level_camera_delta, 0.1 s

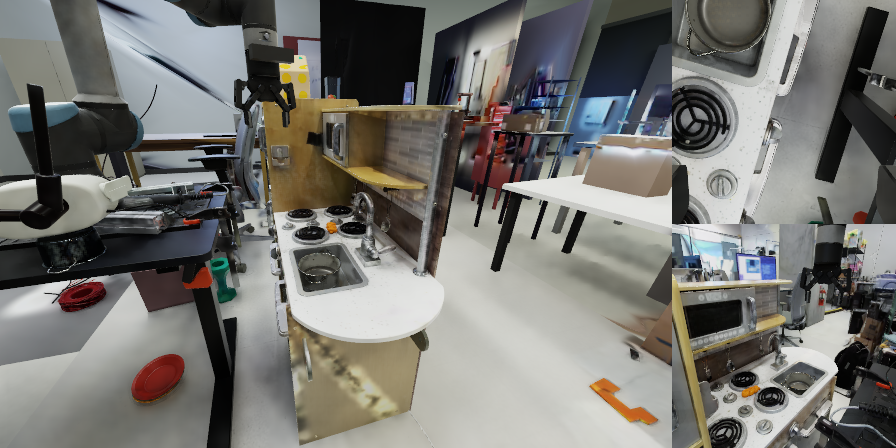R -172 27 704, -1 100 0, -85 -1 -53, 85. Camera 405, 0 39 92, 100 0 0

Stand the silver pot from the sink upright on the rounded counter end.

R566594484500531500500
